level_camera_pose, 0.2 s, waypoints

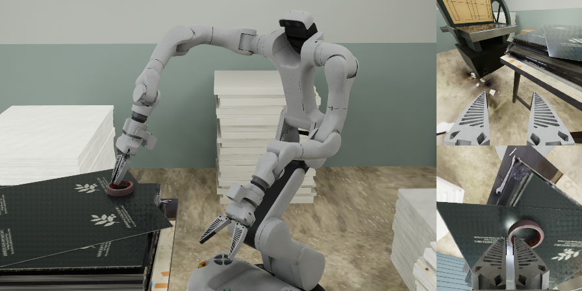R -381 747 1674, -37 91 -21, 50 0 -87, 18. L -7 843 1353, -56 63 -55, -70 -1 71, 119. Base. Camera 880, 0 34 94, 100 0 0
R405687669463591479550500413018 L498711588444563445430499571119 B500500500

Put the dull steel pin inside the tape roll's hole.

R405684669463591479550500413018
